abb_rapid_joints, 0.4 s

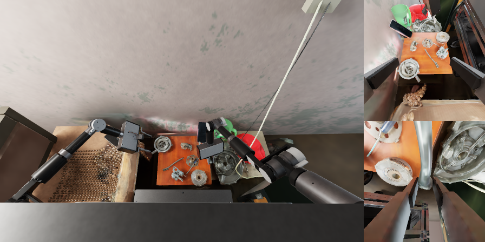R joints 135 -100 -120 -17 16 84 0, 441 -173 109, -36 -12 -93, 34 -94 0, 20. L joints -94 -73 120 -91 -58 66 71, 499 193 266, 1 -71 -71, -100 -1 -1, 82. Torso joints 336. Base. Camera 146 0 1083, 52 1 -85, 0 -100 -1
T_ROB_R: MoveAbsJ [134.6,-99.8,-119.5,-16.7,16.3,83.6,0.4], vmax, fine, tool0;
T_ROB_R: g_MoveTo 20.5;
T_ROB_L: MoveAbsJ [-94.4,-73.2,120.4,-90.6,-58.5,66.1,70.7], vmax, fine, tool0;
T_ROB_L: g_MoveTo 81.8;
Set_torso [336.2];
Set_base [0.0,0.0,0.0];

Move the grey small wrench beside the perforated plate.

T_ROB_R: MoveAbsJ [135.8,-100.6,-119.5,-13.0,16.6,81.4,-0.1], vmax, fine, tool0;
T_ROB_R: g_MoveTo 14.3;
